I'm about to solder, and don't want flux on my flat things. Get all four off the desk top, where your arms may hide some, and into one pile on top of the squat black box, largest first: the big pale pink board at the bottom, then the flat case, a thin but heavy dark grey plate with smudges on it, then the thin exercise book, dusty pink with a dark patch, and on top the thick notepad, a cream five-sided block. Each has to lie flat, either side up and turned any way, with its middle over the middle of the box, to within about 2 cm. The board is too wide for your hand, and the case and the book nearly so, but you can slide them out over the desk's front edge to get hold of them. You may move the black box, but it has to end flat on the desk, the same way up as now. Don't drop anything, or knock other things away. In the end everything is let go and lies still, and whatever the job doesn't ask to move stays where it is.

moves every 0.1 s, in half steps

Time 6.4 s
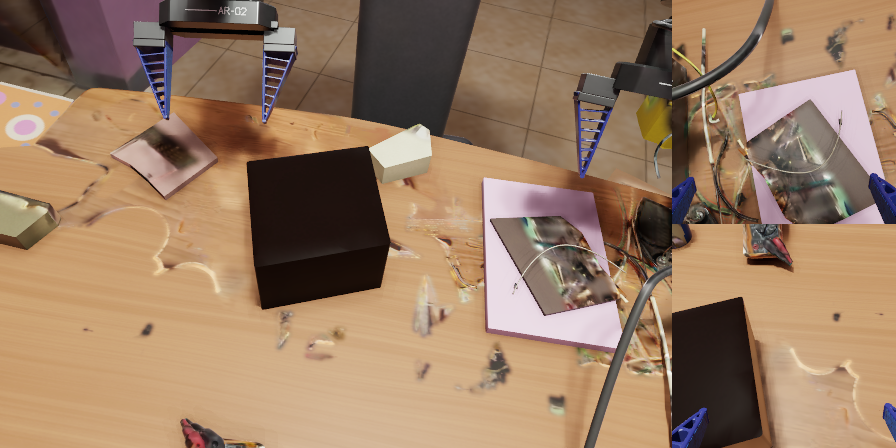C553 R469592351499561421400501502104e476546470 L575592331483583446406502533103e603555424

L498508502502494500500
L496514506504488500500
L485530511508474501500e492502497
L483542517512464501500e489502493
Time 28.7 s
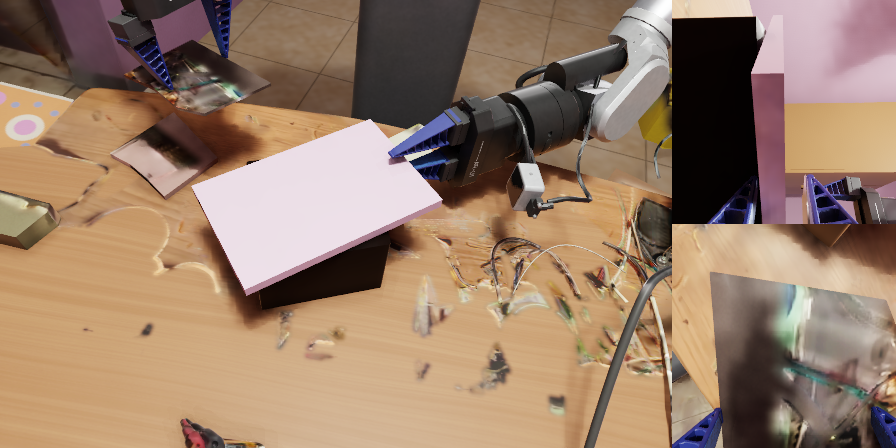C553 R459598379519597486439500421087e418513442 L516605350411502454499400499034e612553407

L527512514500498498518
L546508524500498498511
L538508521499500490509
L517504511495502484500
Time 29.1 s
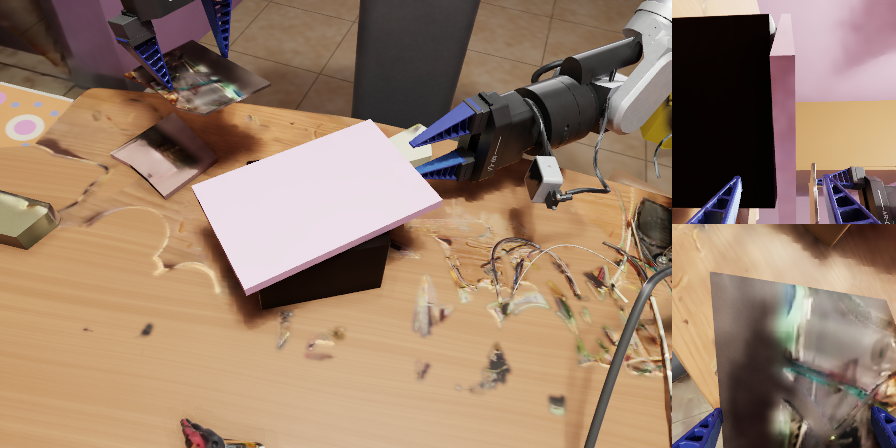C553 R459598379519597486439500421087e418513442 L522606353411504454496400499050e616551410

L509492515488506473511
L516492521483508461509
L520484528480512452516
L518480532476512446511
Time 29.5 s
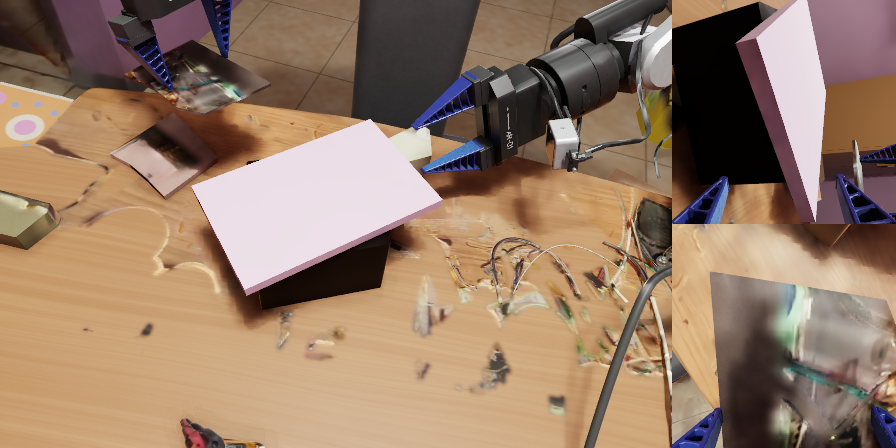C553 R459598379519597486439500421087e418514442 L526605357413527458464408514068e630543412

R509500491 L515482535474516446515
R515500483 L513484537476518448510
R535502467500496500490 L513496533476524450510
R546504454500494500490 L507502537478530454505
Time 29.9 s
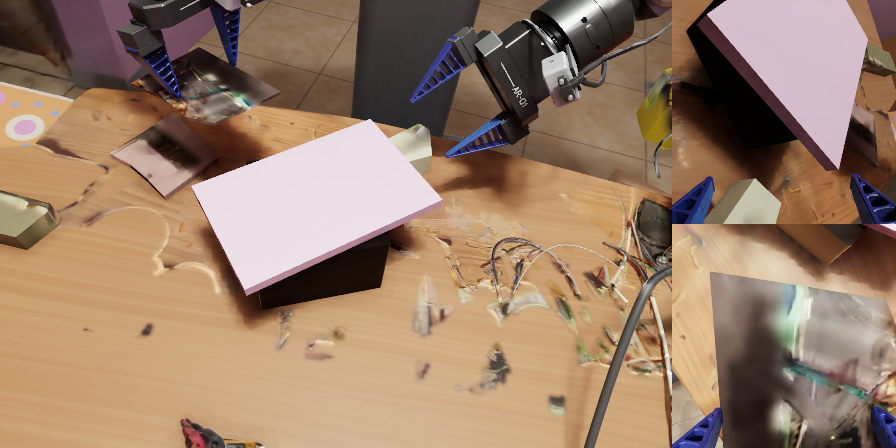C553 R464599374519597486440500420087e421518436 L529603364422551464437431537083e639534404

R563500437498492498490 L507512537478536454500
R568502431500492500490 L507518539479540456500
R572502428500492500490 L507522537479540456500
R570502427500492500490 L509522535478540454500
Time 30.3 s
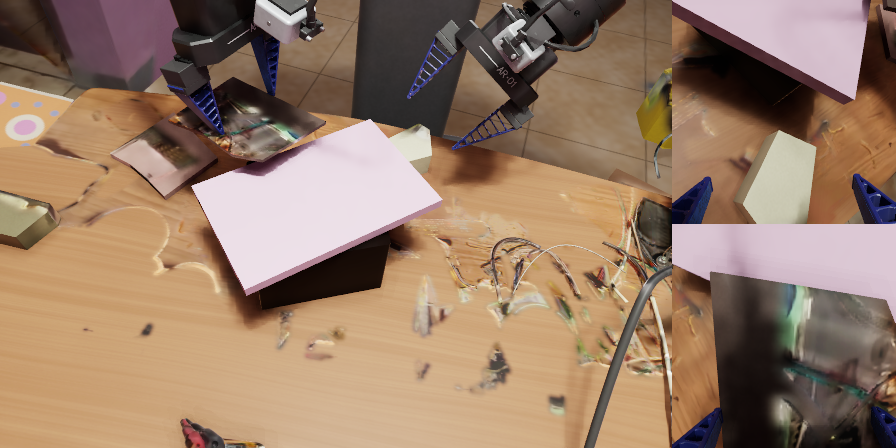C553 R478599359521597486445500417087e429528420 L531607371434571474433461564084e636529386

R570504427502492500490 L505520537477540456505
R570504427502492500490 L505520535479540456505e444514451
R561502435500494502490 L507518533481536460505
R553502444500494502490 L506516527483530464500
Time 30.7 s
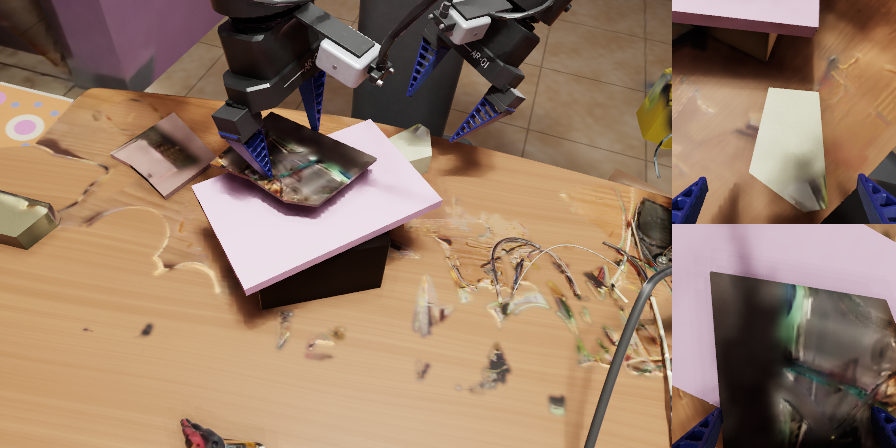C553 R492599345521597487449500414087e440532404 L532611378451584478446491584090e626531377

R537504461 L506514521488522473500
R524502474 L503508512493514483500
R509502491 L508506505497506492500
L506504502
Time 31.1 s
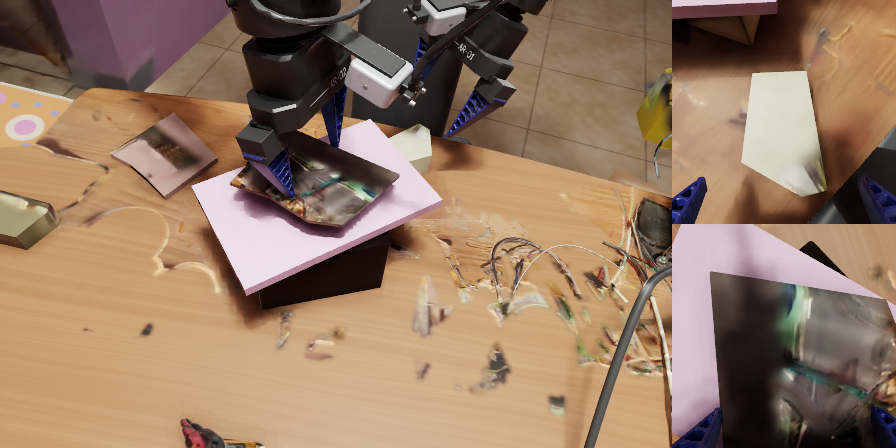C553 R496599340521597488450500414087e445532398 L532612380457588478454499589091e620533374

L506504498
L506504498
L506504498
L506504498
L504504500
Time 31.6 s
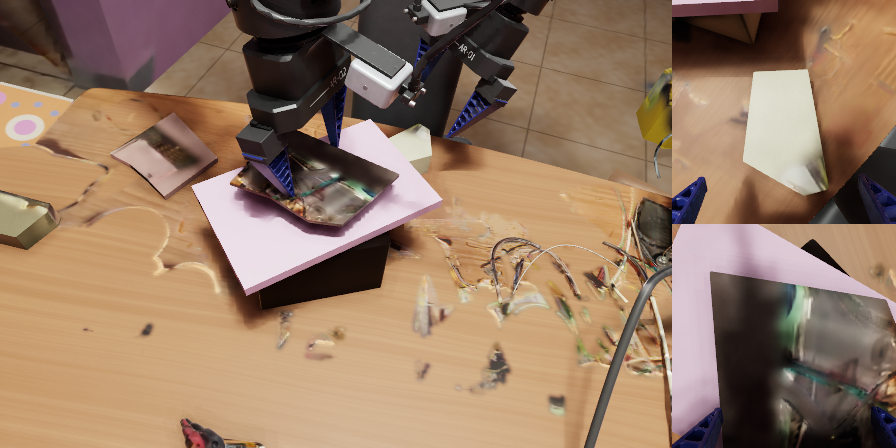C553 R496600341521597488450500413087e445532398 L532612380457588478454500589091e620533374

L502504500
hold
hold
hold
R500508500
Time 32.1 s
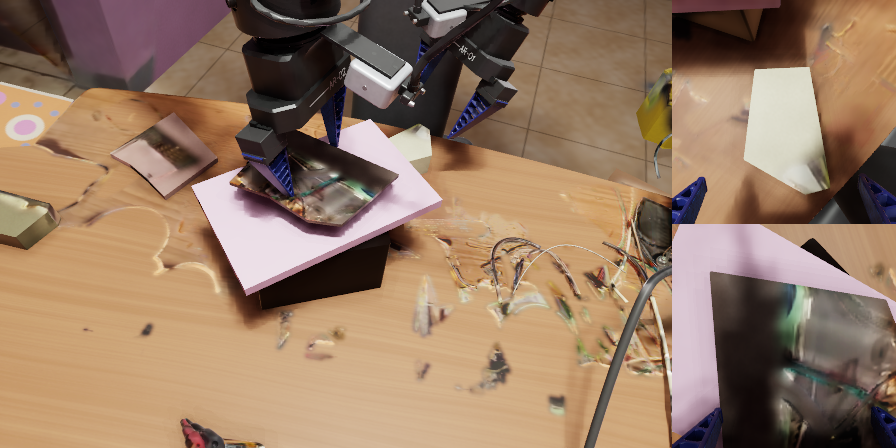C553 R496600341521597488450500414087e445532398 L533612380458588478454500589091e620533374

R500514500
R502522500
R504528500
R502522502
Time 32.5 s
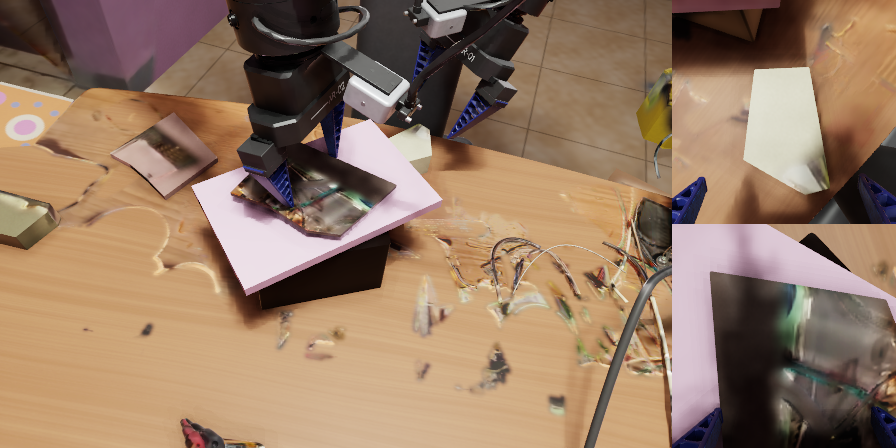C553 R496604340521597488450500414087e446533399 L533613380458588478454500589091e620533374

R502514502
R502506500500498498517
R502504500500498500517
R500502502500500500515
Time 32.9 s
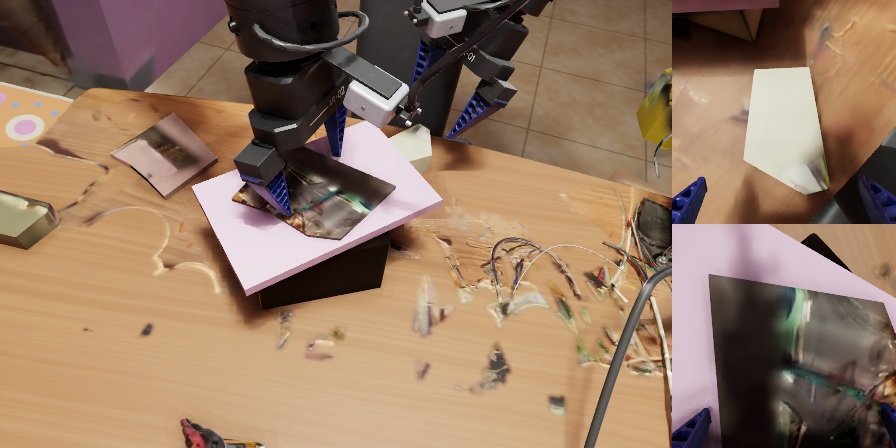C553 R496605340521597487450500413102e446534399 L533613380458588478454500589091e620533374

R500504504
R500504504
R500504504
R500502504
R500494502
R500484502
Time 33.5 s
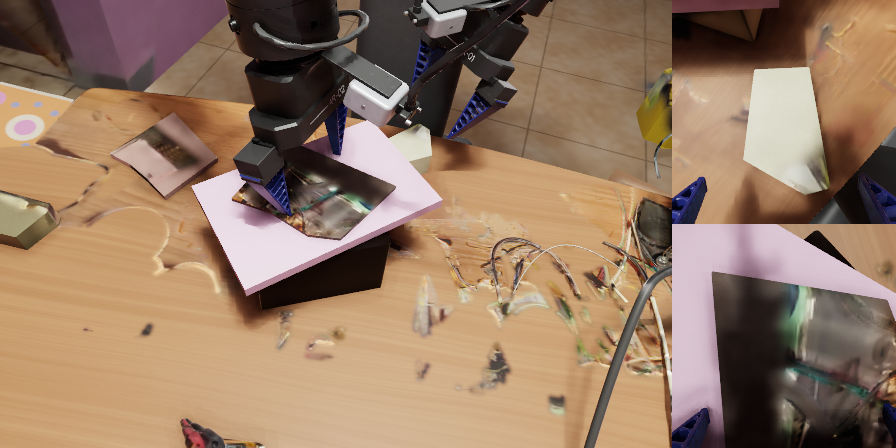C553 R496604341521597488450500413103e445533400 L533613380458588478454500589091e620533374

R485474509500502500500
R471468516498504498500
R441482539496508498500
R421492554496512496500
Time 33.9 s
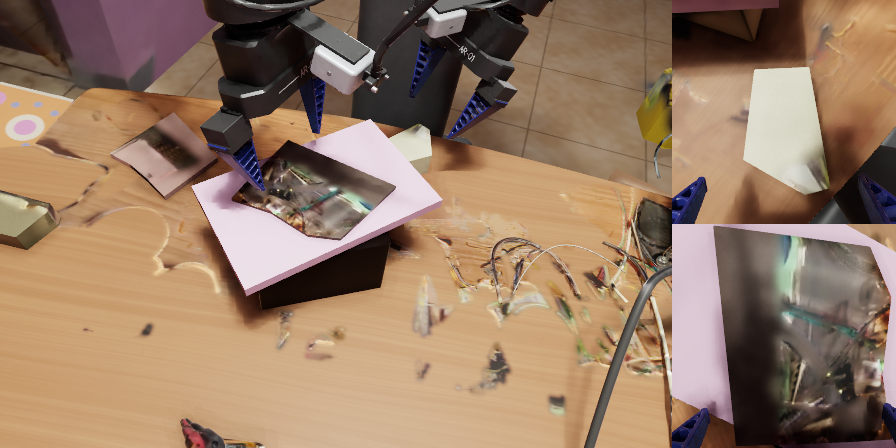C553 R487600346522597486447500416103e437531407 L533613380458588478454500589091e620533374

R406506569498514496500
R398512570496514496500
R396524576496514496500
R398530574496516496500
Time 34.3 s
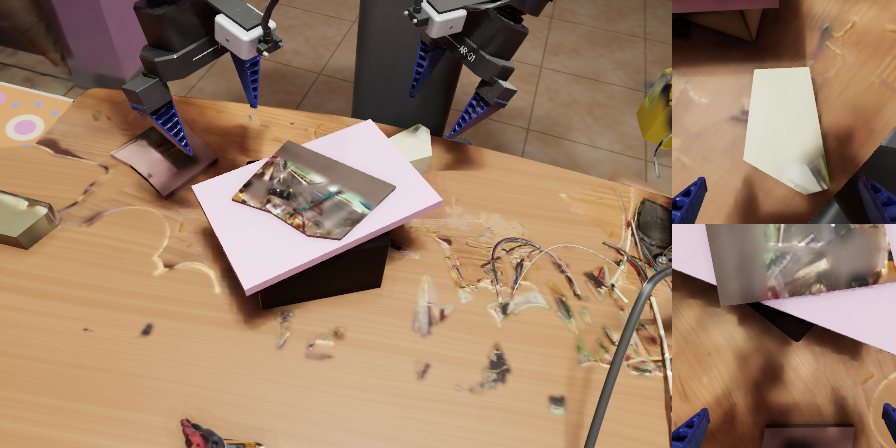C553 R469602359523595481439499421103e425526426 L533613380458588478454500589091e620533374

R400540574498516496500
R398544572498516496500
R402544566498514498500
R411540561498514498500
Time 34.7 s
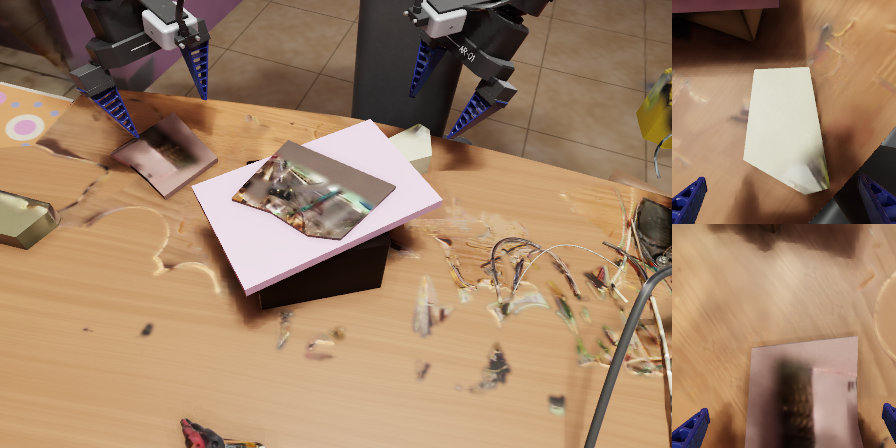C553 R449611373524594477432500427103e420517446 L533613380458588478454500589091e620533374

R436528543500510498500
R453520530500508500500e504496526
R479508510e505504514
R494504505
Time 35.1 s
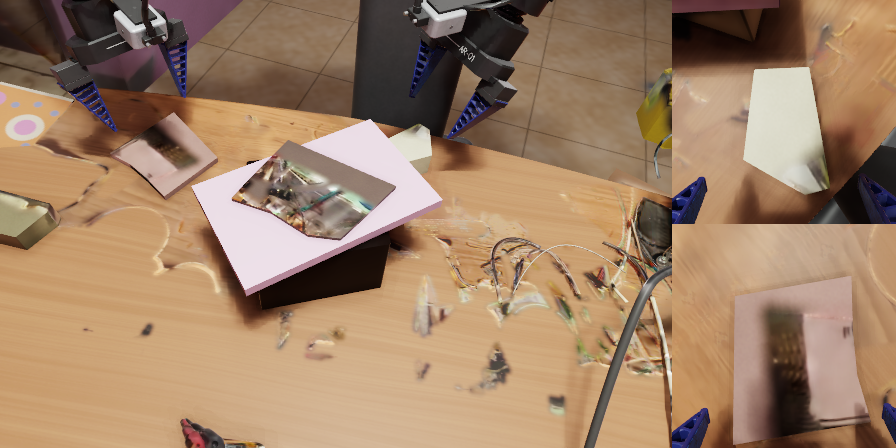C553 R440615380524594475428500431103e421515452 L533613380458588478454500589091e619533374

R500498496
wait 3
R506512495 L494510498
R511524491 L487520493
R517544485 L479542488
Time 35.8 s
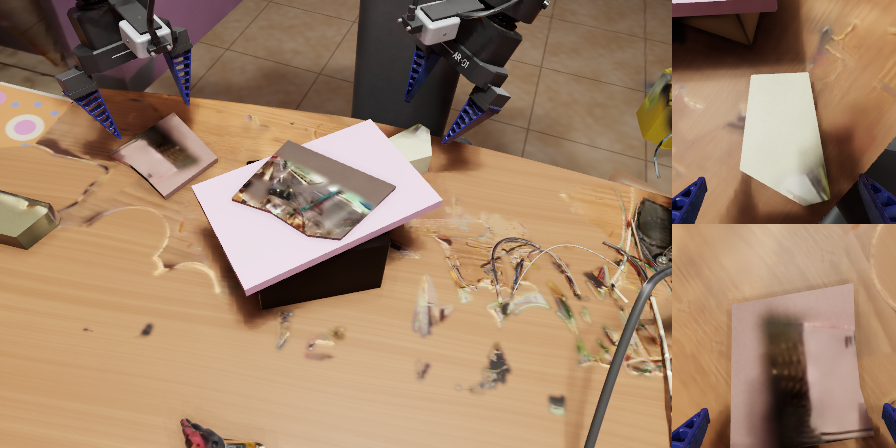C553 R441619378524594475428500431103e422518451 L530616379458588478454500589091e618535374

R520560480 L475558486
R520558482 L483562489
R513548487 L493558491
R504530494 L500540496
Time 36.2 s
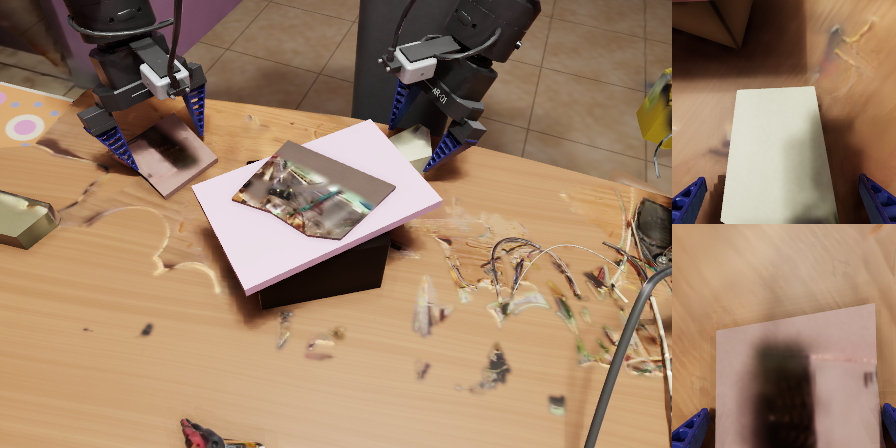C553 R444629375524594475428500431103e426527447 L527627378458588478454500589091e613539376

R502516500 L502522498
R498508500 L500508498
R500506500 Le501506508
R500504500500500500460 L500500498500498500460e503506508
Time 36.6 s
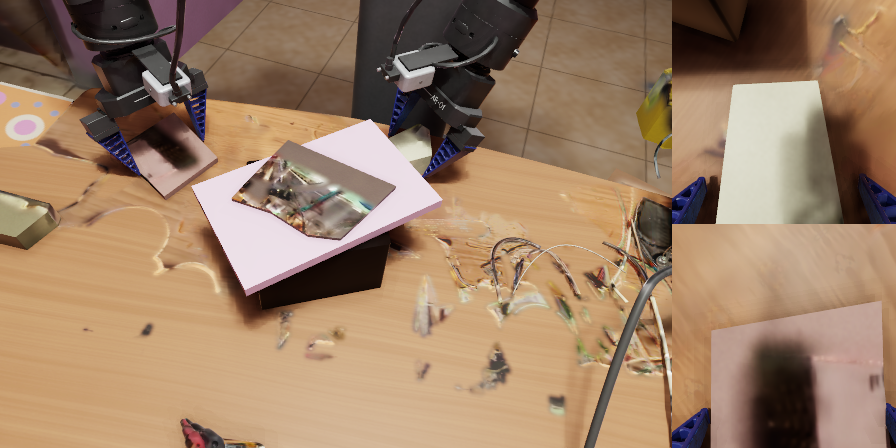C553 R444631375524594475427500431098e427528446 L527629378458588478454500589084e613540377

R502502500500498500460 L500500498500498500460
R500500498500498500460 L500500498500498500460
R500500500502500500460 L500500498500500500460
R500500500502500500460 L500500498500500500460
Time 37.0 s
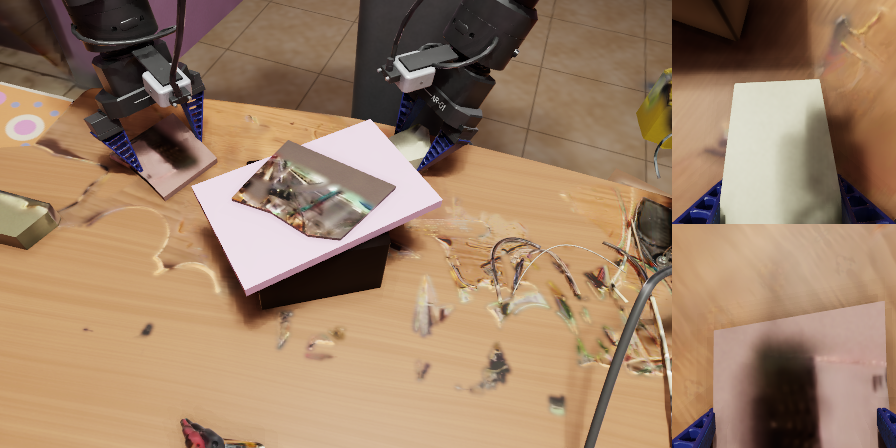C553 R444631375524594475428500431093e427528446 L527629378458588478453500588062e613540378

L500500498500500500460
R500494500 L500492498
R500486500 L500486498
R502466498 L502466496
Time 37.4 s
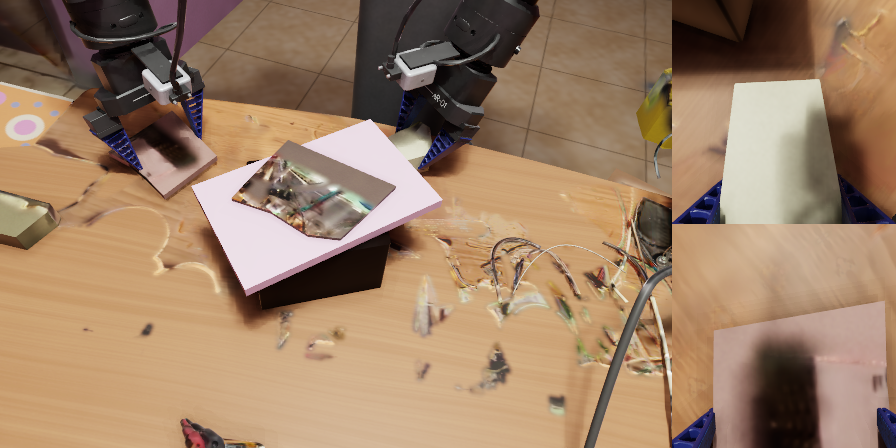C553 R444630375524594476428500431093e427527446 L527628377458588478453500588062e613540377

R504450496 L504452494
R513426489 L513430487498498502490
R521410484 L523416484
R532400475 L534404477500498502490
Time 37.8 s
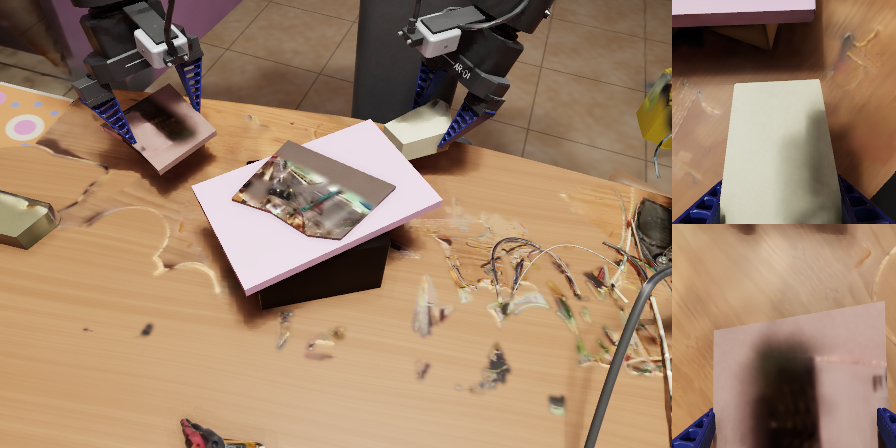C553 R447614373524594476427501431093e422520446 L532613375459588477452500588062e619533373

R540398471 L538398471500496502490
R556416456 L534406471e547448490
R564434449e506520454 L530416476e543454495
R583462441 L521442484500498502490
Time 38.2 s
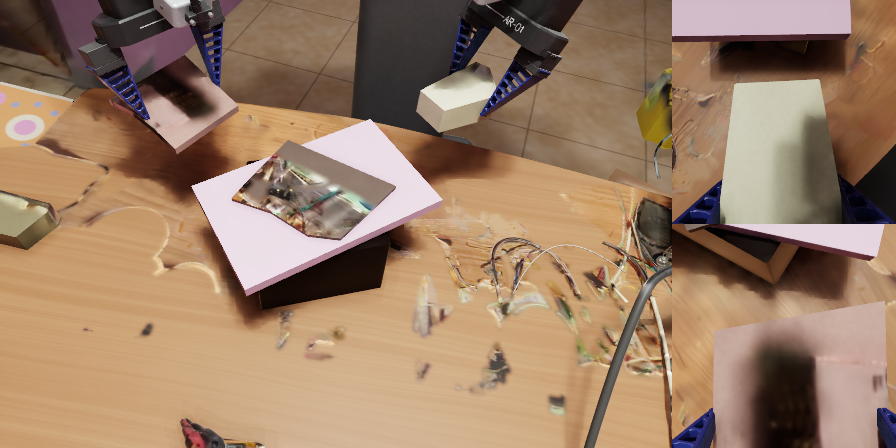C553 R458599365523594476427501431093e422520439 L540596369459588477450500587062e628522370

R592480433 L513460487
R600492430 L506480496
R598496428 L500492496
R600496430
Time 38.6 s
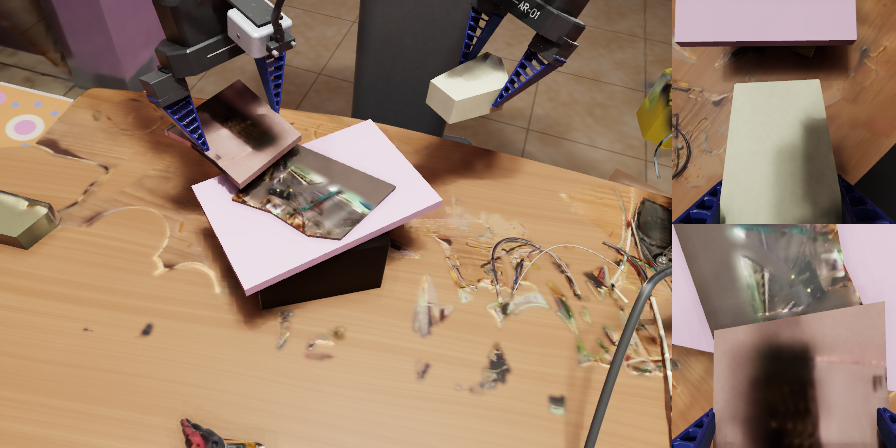C553 R476598353524594476428501431093e429530423 L541592368459588476450500586062e630519370

R598496430
R587498437
R575498444
R551498462
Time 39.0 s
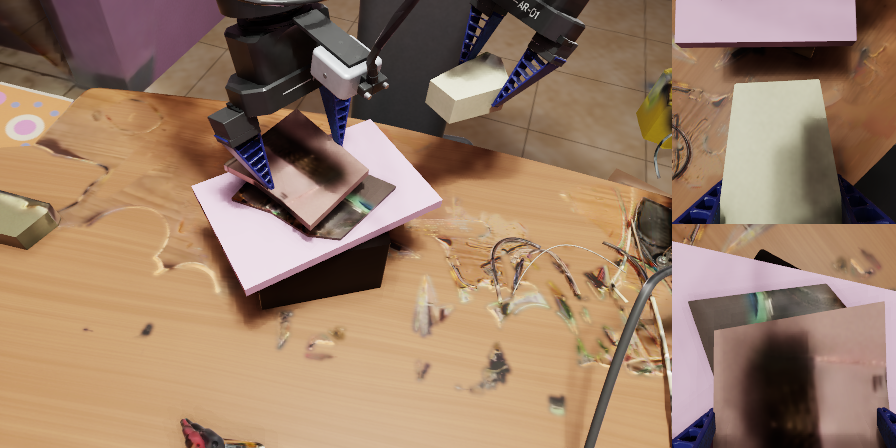C553 R495598339524594476428501431093e442535406 L541592368459588476450500586062e630519370

R534498475
R513500489
R504498496
hold
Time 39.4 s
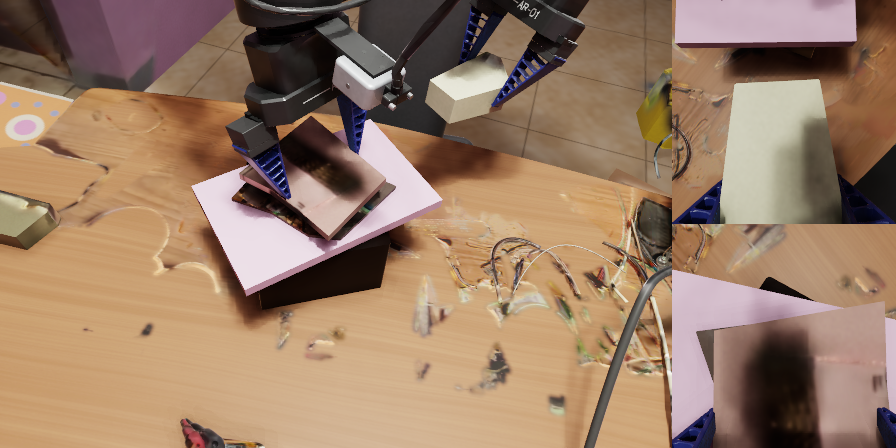C553 R498598337524594476428501431093e446536403 L541592368459588476450500586062e630519370

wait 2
R498504498
R498512498
R498522500
R498528504
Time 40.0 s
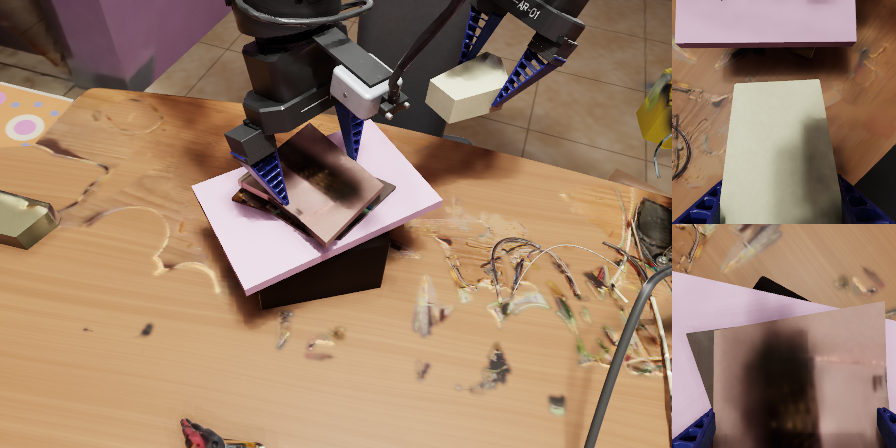C553 R498600336524594475428500431093e446536403 L541592368459588476450500586062e630519370

R498522504
R500514502
R502506502500498500514
R502504502500498500512
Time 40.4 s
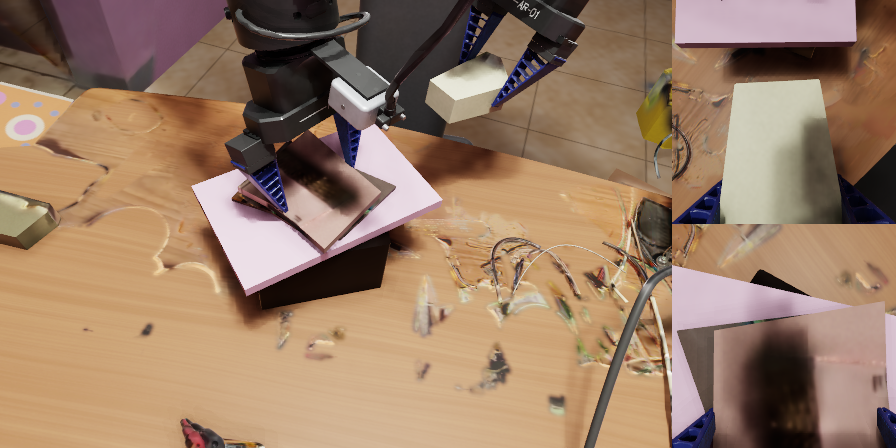C553 R498603336524594475428500430097e446537404 L541592368459588476450500586062e630519370

R502502502500500500510
hold
R502502504
R500502504
